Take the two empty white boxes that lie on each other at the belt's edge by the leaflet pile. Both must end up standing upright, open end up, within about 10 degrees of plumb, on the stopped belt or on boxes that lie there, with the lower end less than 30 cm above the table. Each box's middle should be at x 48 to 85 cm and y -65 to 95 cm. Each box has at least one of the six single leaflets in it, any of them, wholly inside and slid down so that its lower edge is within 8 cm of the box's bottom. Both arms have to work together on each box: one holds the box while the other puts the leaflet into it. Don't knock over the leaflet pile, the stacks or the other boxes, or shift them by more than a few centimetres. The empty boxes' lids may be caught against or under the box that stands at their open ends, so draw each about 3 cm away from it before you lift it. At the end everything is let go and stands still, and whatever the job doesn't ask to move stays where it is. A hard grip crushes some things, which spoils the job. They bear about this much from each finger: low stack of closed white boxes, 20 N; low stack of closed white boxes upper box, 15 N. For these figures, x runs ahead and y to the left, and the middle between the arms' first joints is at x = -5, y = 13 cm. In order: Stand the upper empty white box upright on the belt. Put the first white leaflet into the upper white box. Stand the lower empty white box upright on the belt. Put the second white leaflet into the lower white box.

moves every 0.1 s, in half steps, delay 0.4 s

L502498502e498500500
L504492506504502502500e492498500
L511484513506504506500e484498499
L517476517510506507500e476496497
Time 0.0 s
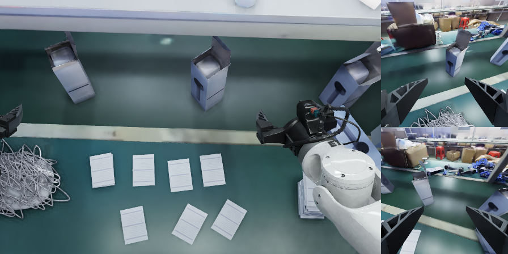C568 R548690337481557580597501523089e591617222 L397691342524560576595500469090e405683223

L525468521512508507500e468494498
L529466522515510509500e462490496
L537464522515512509500e456488496
L545466519514512507500e452486497
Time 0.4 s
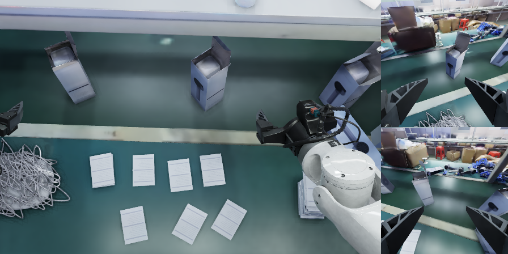C568 R548690337481557580597501523089e591617222 L399688344525557578594504467090e402682223

L553468517514512505500e448482495
L559474511512510503500e446478493
L562482502510510503500e444476493
L564492494508510502500e442472493
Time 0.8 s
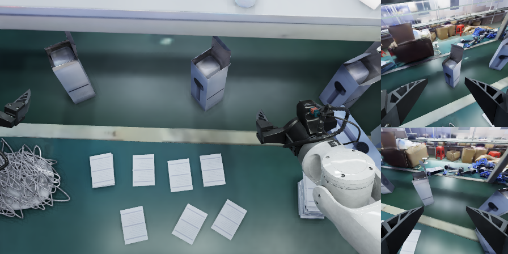C568 R548690337481557580597501523089e591617222 L406680349528550582592512462090e394680223

L561506489502508498500e442468495
L557520481496506496500e442466497
L551530473492504496500e444462497
L542544466488502497500e446460497
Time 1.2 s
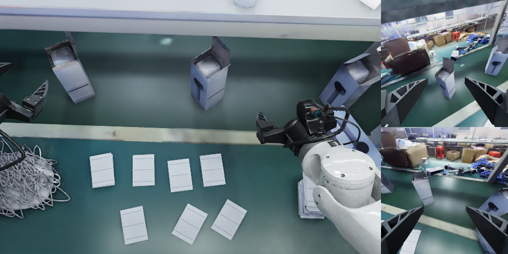C568 R548690337481557580597501523089e591617222 L418675350532542585589516458090e383676222

L532556460484500497500e448458497
L521566453480496499500e452458499
L511574447478494501500e456458498
L503578442476492503500e460458500
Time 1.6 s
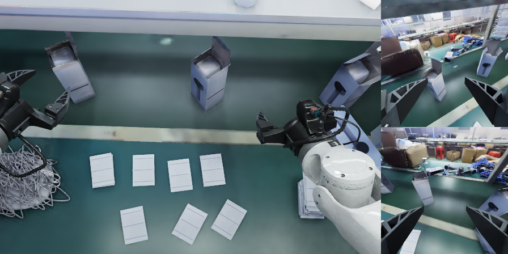C568 R548690337481557580597501523089e591617222 L429682345536546581589509456090e371668221

L491578440474492505500e464460502
L487574439474492505500e468464502
L481568441476490507500e474466501
L481558445478492507500e478472503
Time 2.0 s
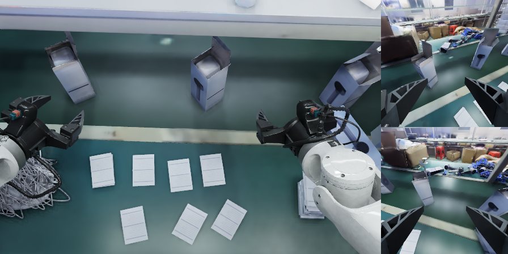C568 R548690337481557580597501523089e591617222 L431694336532556576592502460090e364661221

L481546455482494507500e482476503
L484534467486494505500e488482503
L491520478492498502500e492490500
L495508490e496496500
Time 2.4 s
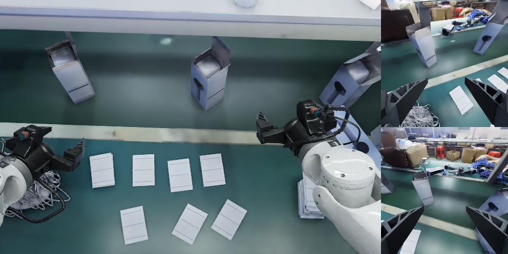C568 R548690337481557580597501523089e591617222 L427709324524571567594500466090e358654221

L498502496
hold
hold
hold
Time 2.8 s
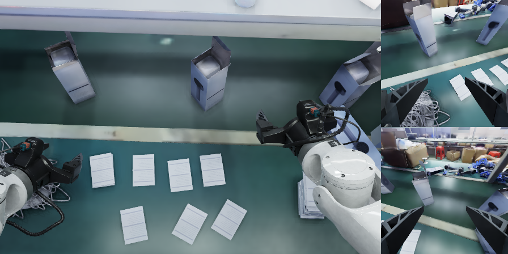C568 R548690337481557580597501523089e591617222 L425712320522574563595500468090e357652221

hold
R528506492488496495500 L514510501486492503485
R555512485477492491500 L526522503472486506485
R578506490475492489500 L547518511470484500492
R577506488475492487500 L547514515472484500500e568560570
R578506490475492487500 L547516513470484500500e559538581
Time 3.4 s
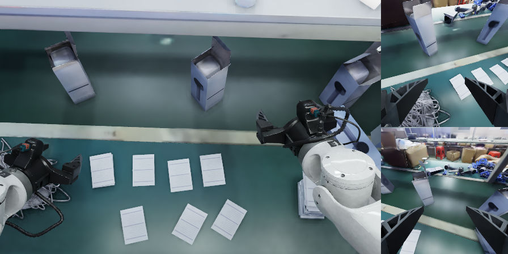C568 R548691335479561577597501525089e591617221 L424714319518578560595501470084e360655223

R575508488475492489500 L541516514470486504500
R574512490475492489500 L547518515470484504500
R571518488475492489500 L555522511470484502500e549500595
R542510498486496493500 L537510510484492501500e510478574
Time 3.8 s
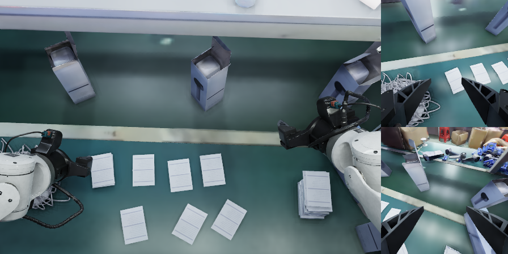C568 R563694331480576562595499532089e591616221 L432719319510590541598497482076e372667233

R540512498486496495500 L531510516486494505500
R547520489480492493500 L547526511476488505500
R546516493486496493500 L547520513482492505500e527462585
R536518496488496495500 L543512522490496505500
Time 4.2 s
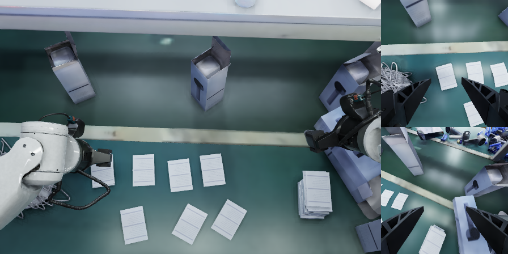C568 R576698328483587546592498538089e591617225 L441724320505597523600496494076e383668251

R539524490484494493500 L555522515490496503500
R544524492484496493500 L566528506488496501500
R526514497490498497500 L546518503492498500500e532478542
R522512497492498496500 L534514504494498502500e520470543
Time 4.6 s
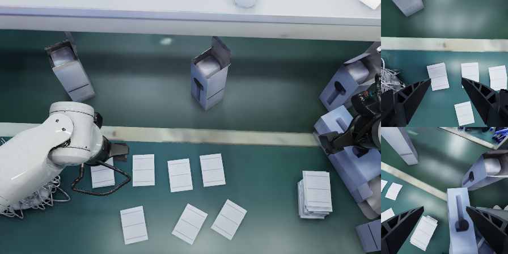C568 R584701327485592536591498542089e590619229 L448728322502599512600498500076e387664263

R522514495490496497500 L525512513496498504500
R522514497492496496500 L531510508
R518510499494498498500 L530510502496500500500
R514508497494500498500 L524510503e516474529
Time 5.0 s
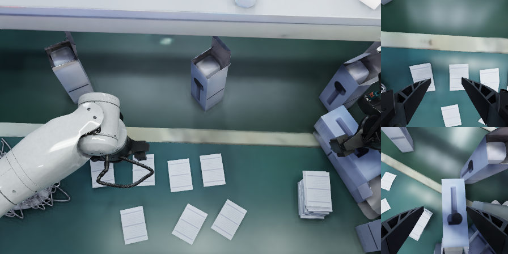C568 R590705325488595527589499545089e589621233 L458734322501600505600499503076e396663270

R510506499 L520508503498498500500e508466534
R508504500496498498500 L509502510
R510504497 L506502508498500502500
R506504500498498500500 L514504501
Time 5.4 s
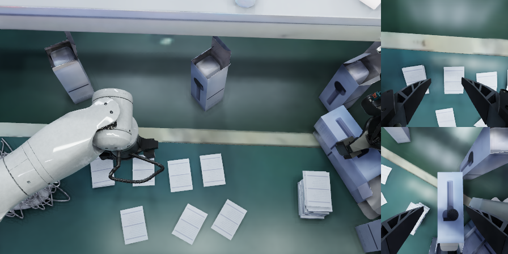C568 R594707324489597522589499546089e588622236 L464736322501600501600499504076e400660274

R508506498496498500500 L514504501e511478521
R506504500 L512504501e507472524
L500500508
L498498506
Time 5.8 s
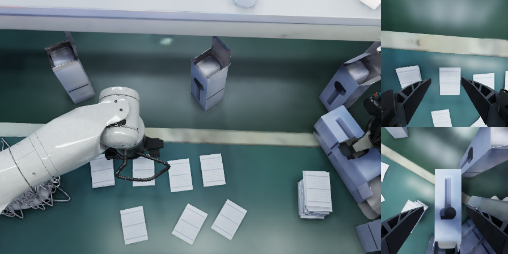C568 R596708324490597520588500547089e588622238 L465737323500600500600500505076e402656278

hold
hold
R504510504500502498500 L502508500
R508522506 L504518500
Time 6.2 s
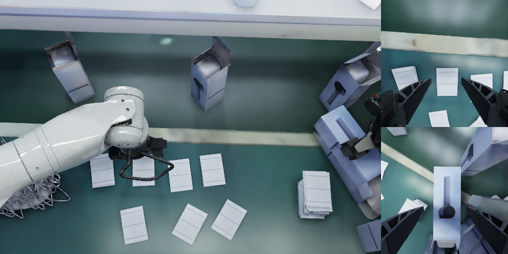C568 R597708323490598518588500548089e587623239 L467737324500600500600500504076e403654280

R504530504 L502522500
R504532500 L502522498e508492508
R502530498 L502520498e507488510
R502530498 L500514502
R500520498 L500508502
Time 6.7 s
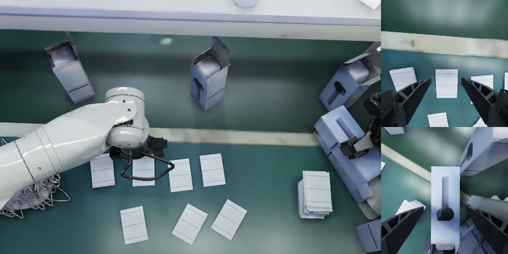C568 R598711324491598519588499547089e587624240 L467740324500600501600500505076e404654280

R500518498 L500508500
R502518498 L500510500
R500520498 L500510500
R500514498 L502506498e504490508
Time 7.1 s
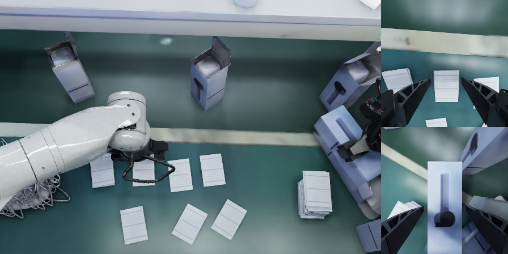C568 R598716324490598518588500547089e586625242 L467743324500600500600500504076e405653281

R500512500 L502506498e504488508
R502512500 L498504504
R502514498 L500506502
R500516498 L500506500
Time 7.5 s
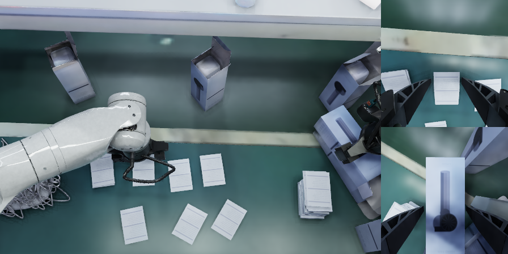C568 R598719324490598518588500547089e586626243 L467745323500600500600500505076e405653281

R500514498 L502506500
R500508498 L500504500
R502504498 L500504498
L498504498
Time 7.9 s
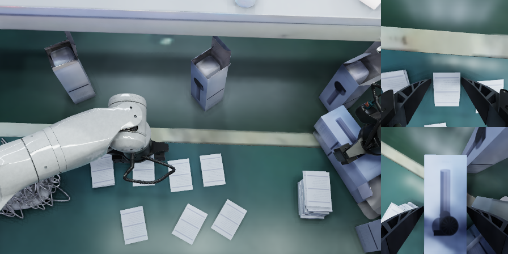C568 R598722325490598519588500547089e585627243 L467745324500600500600500505076e406652282

L498504498
L500504498
L500504498
L498504498
L498504498
R500500500500502500495 L498504498498500500495
R500500500500502500495 L498504498498500500495
R500500500500500500493 L498504498500500500493
R500498500500500502493 L500504498500500500493
R500498500500500502493 L500504496500500500493
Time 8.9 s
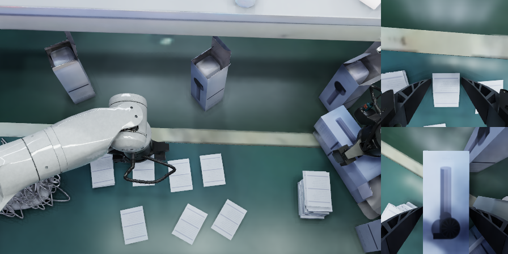C568 R598723324491598519588500547087e585628244 L467745324500600500600500504073e406652282

R500498502500500500493 L500504496500500500493
R498500502500500500493 L500504496500500500493
R498500502500500500493 L500504496498500500493
R500500500500500500493 L500504496498500500493
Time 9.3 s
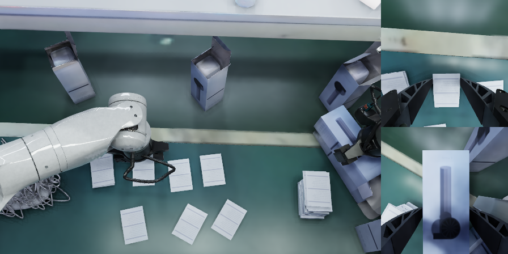C568 R598723324490598518588500547077e585628244 L467745324500600500600500504065e406652282

R500498500500500500493 L500504496500500500493
R500498500500500500493 L500504496500500502493
R500500500500500500493 L500504496500500500493
R500500500500500500495 L500504496498500500493
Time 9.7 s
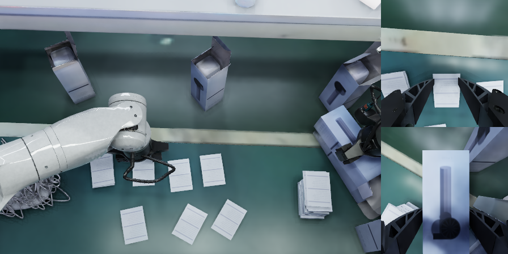C568 R598723324490598518588500547069e585628244 L467745324500600500600500505057e406652282

R500500500500500500495 L500504496498500500494
R500500500500500500506 L500504496500500502495
L500504496500500502495
R493498516 L510480499504504496506
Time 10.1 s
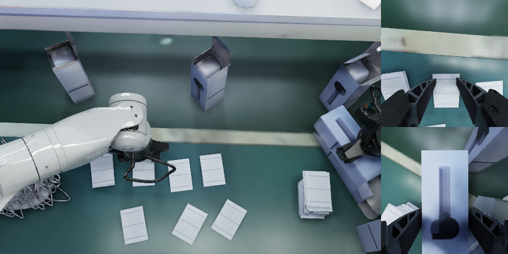C568 R598723324490598518588500547067e585628244 L467745324501600500600499505051e406652282

R484496531 L520458505508506492500
R472486536502494500500 L523442513511506489500
R472476530502488498500 L523438521513504487500
R467454510504476496500 L523438519513504487500
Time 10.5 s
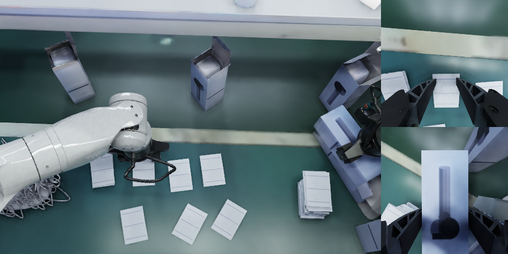C568 R597722326491598518589500547067e584628245 L469744323502600501600498503051e404651282

R458438494506464494500 L523440519513506489500
R451446485508460492500 L527440519513506487500
R441462485508460492500 L527440519513506487500
R429478486506462492500 L527442519513506487500
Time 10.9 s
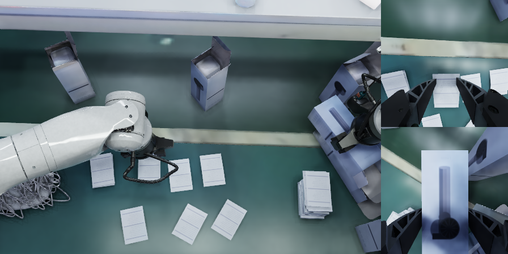C568 R591716330491598519582497557067e585626245 L474732326511599509599489499051e400648283

R425484486506464492500 L529444518513506487500
R449492491504476496500 L519464513510504491500
R449494491506476496500 L517466513510504491500
R441496489506470492500 L523462515511504489500
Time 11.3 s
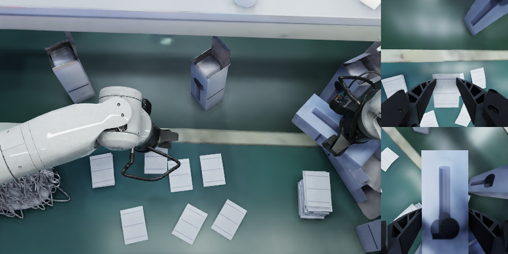C568 R581709328491597521565489575067e587622240 L479723328519597516598482494051e397646283

R443498489504474496500 L519466515509504489500
R445498491504474496500 L521466515511504489500
R439500487506466492500 L525460517513506487500
R433502486507460490500 L533452516515508485500
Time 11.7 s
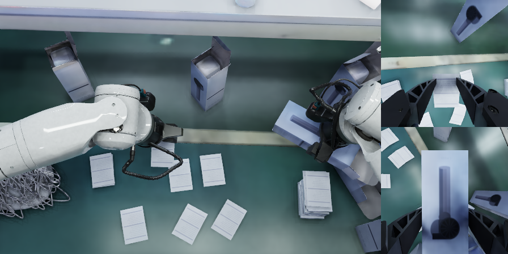C568 R569707326492597523549484586067e588621238 L484715331527594522596475489051e395645283

R439502483507462488500 L531454518515506485500
R449502483505462488500 L531456518515506485500
R453504483505462488500 L531458518515506485500
R459506482505462488500 L529458518515506485500
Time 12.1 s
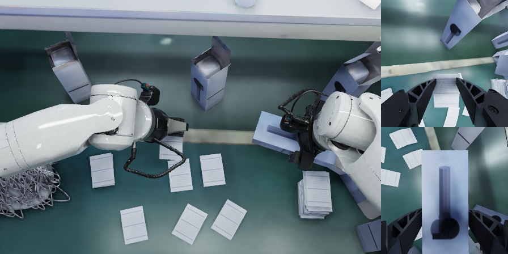C568 R558707324492597525527478594067e588621238 L490708333536589528593468483051e393644283

R459508482505462488500 L531458518515506487500
R465508482505462488500 L531460518513506487500
R467508482505462488500 L535458516513508485500
R471508482505462486500 L537458516515508485500e504510496
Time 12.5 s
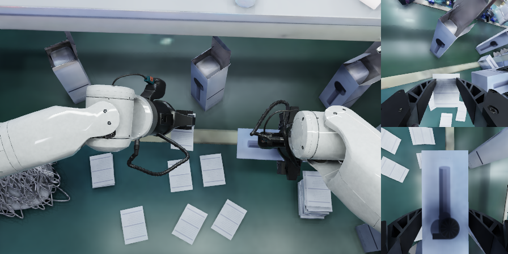C568 R549708321494596528499472596067e588621238 L496700336547581535588460475051e392643283

R473508479507464486500 L537460514515506485500e506512496
R473508479507464488500 L539466508511506485500
R477510479505462488500 L539468508511506487500
R479510481505464486500 L539470512511506489500
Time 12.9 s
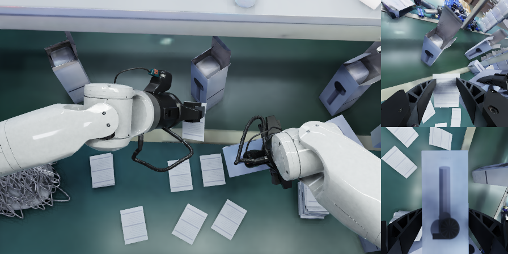C568 R543709318496595531470469590067e588621238 L503692340556572540583455466051e393644283

R481510479505464486500 L537474510511506489500
R479512477505464486500 L535478508510504491500
R483512477505464486500 L532484504506502494500
R481512477505464486500 L534490500504502496500
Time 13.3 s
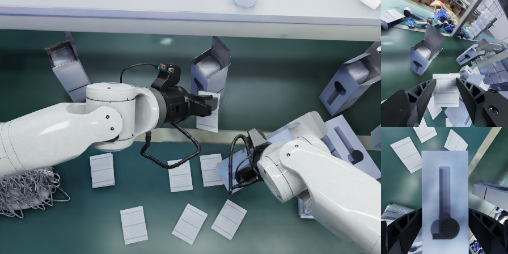C568 R538711315497593536442469575067e588621237 L511686342565562543576450458051e395645283

R481512479505464486500 L532494500504502496500
R479512479505464486500 L530498498
R481512479505464486500 L528502498
R479512477505464486500 L528504496
